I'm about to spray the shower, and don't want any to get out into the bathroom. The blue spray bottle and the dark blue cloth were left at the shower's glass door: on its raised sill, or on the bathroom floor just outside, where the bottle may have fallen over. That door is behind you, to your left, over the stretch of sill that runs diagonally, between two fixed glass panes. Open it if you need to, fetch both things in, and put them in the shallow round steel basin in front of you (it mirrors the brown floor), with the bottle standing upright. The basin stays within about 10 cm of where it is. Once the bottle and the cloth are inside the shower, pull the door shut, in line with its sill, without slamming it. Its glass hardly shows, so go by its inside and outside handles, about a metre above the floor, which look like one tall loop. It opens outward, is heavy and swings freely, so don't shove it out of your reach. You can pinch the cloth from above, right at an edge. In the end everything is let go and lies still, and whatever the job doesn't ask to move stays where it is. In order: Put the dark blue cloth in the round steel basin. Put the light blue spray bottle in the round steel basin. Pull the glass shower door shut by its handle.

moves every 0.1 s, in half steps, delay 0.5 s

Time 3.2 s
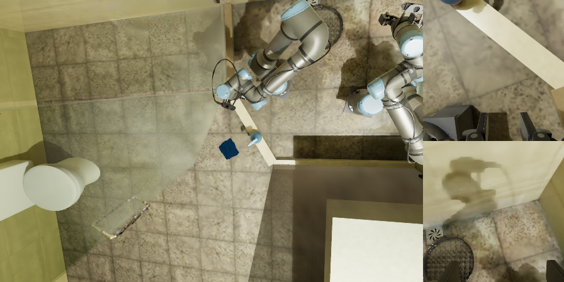C610 R603848318509587549598502479088 L423927222513599490403515521036

L428558353502466506500
L430560353502466506500
L428562353500468506500
L430562355499468508500
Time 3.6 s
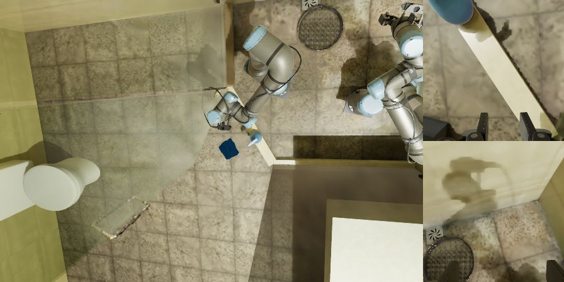C610 R603848318509587549598502479088 L410935195513599496401513495036

L430564357499468510500
L439562369499470510500
L444560378499472510500
L456558401499476508500
